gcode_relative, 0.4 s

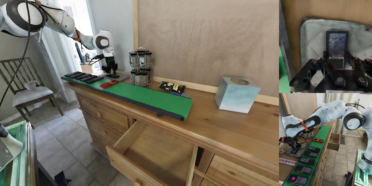R 703 249 25, -1 0 -100, 97 24 -1, 53. Camera 250 -611 335, 59 66 -47, 73 -68 -4

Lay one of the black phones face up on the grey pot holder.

G91 G1 X0.5 Y0.1 Z0.3 A0.0 B0.0 C0.0 S12.9
